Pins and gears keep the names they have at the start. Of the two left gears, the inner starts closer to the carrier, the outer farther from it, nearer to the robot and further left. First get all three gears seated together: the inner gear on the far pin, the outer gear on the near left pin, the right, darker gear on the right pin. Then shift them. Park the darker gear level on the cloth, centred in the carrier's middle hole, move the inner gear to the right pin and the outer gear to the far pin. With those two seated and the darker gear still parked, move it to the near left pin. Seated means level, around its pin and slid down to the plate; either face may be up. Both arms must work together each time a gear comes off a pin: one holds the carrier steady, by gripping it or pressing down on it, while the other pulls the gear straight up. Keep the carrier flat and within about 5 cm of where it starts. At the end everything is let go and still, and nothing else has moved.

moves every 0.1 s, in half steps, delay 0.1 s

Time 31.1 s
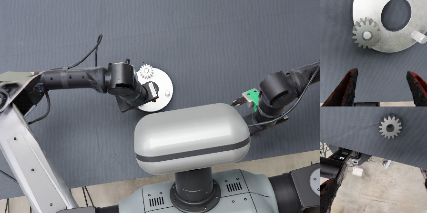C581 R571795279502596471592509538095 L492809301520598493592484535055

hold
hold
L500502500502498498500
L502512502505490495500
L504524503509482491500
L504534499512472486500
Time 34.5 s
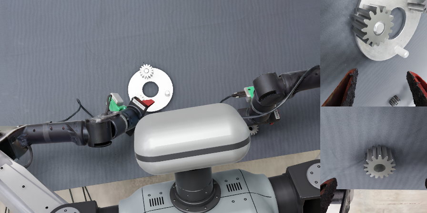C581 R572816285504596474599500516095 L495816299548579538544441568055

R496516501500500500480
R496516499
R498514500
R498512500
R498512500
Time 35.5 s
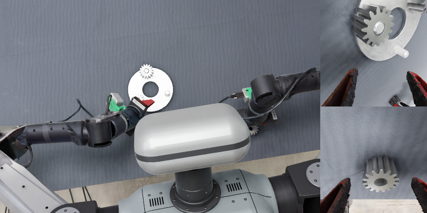C581 R571821286505597474599499515064 L495816299548579538544441568055

R498508500
R496508499
R498508500
R496506499
R496506499
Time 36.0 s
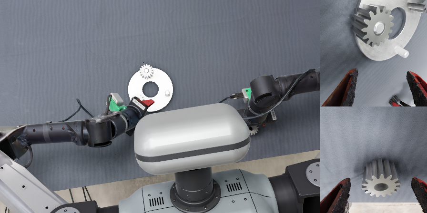C581 R571823286505597474599499515064 L495816299548579538544441568055

R496508499
R498508500
R498506500
R498506500
R498508500
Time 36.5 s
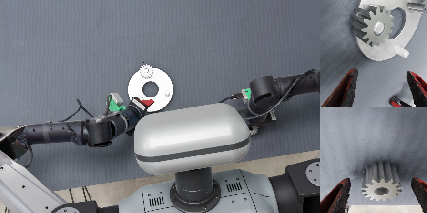C581 R571824286505596474599500515064 L495816299548579538544441568055

R498506500
R496502499
R496500501
hold
hold
hold
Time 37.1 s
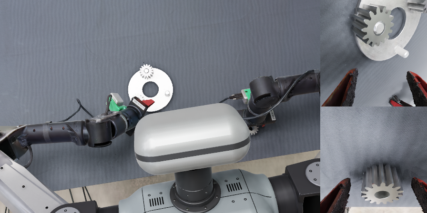C581 R571825286504596474599500515064 L495816299548579538544441568055

hold
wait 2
R500500500500500500460
R500500500500500500460
R500500500500500500460
R500500500500500500460
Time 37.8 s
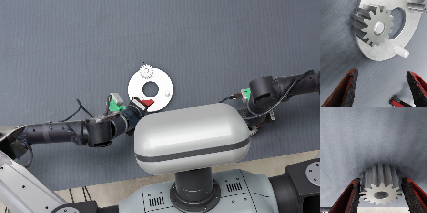C581 R571825286504596474599500515042 L495816299548579538544441568055

R500500500500500500460
R500500500500500500460
R500472500
R500444500
R482432509502514500490
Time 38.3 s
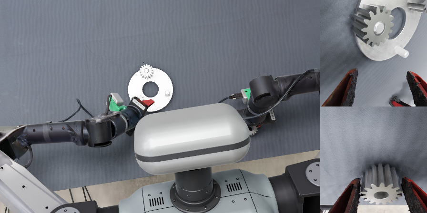C581 R570822285504596473599500515042 L495816299548579538544441568055

R465436519502528500490
R449446527502530500490
R439450527502530502490
R457470516502516502490
R483486507
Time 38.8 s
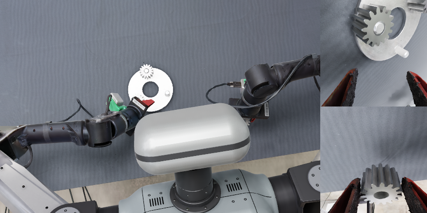C581 R561810289498596473600500492042 L495816299548579538544441568055

hold
hold
hold
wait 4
R491502507
R463508527500502500490
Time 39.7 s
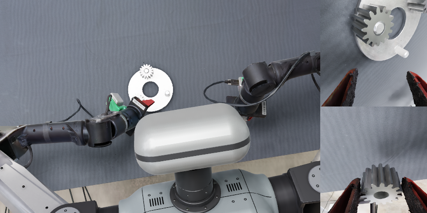C581 R560809290497596474600500491042 L495816299548579538544441568055

R425516551500504500490
R386518567502506500490
R356516571502506502490
R337508562499506504490
R335502549499506504490
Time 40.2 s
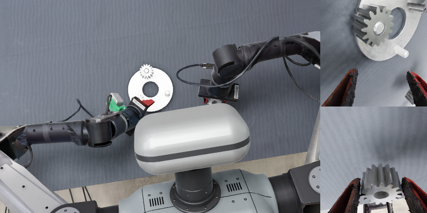C581 R539812304497597474599499484042 L495816299548579538544441568055

R345496535500504502490
R373492521502502502490
R416492507
R462496500
R488500500
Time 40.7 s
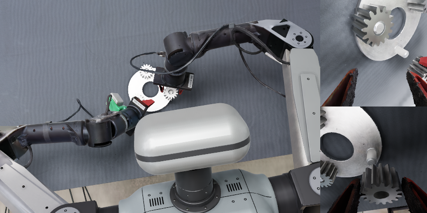C581 R510812310495597475598500482042 L495816299548579538544441568055

hold
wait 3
R501502504
R501504506
R503506507
R503506507
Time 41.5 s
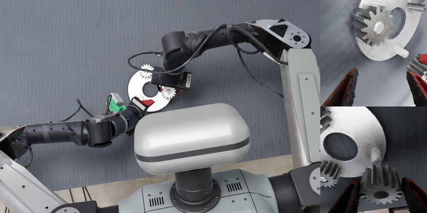C581 R510812311495597475598500482042 L495816299548579538544441568055

R503506505
R503508505
R504506503
R502506502
R498506500
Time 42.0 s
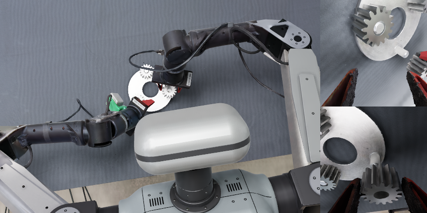C581 R510813312495597475598500481042 L495816299548579538544441568055

R496508499
R498508498
R498506498
R496506497
R496508499
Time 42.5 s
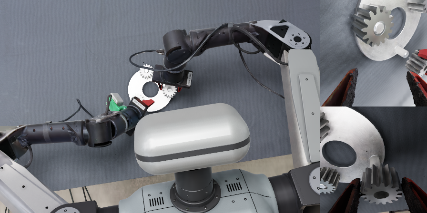C581 R510814313495597475598500481042 L495816299548579538544441568055

R496508497
R495508495
R495506495
R494504497
R496502497
